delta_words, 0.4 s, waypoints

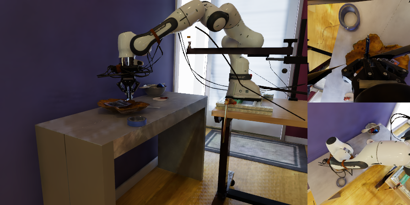R -133 237 1201, 5 100 -5, -98 6 16, 11. Camera 336, 0 22 98, 100 -1 0

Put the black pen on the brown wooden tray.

R left 24 down 16 away 61 tipnear 2 cw 28 tipleft 5 close 11
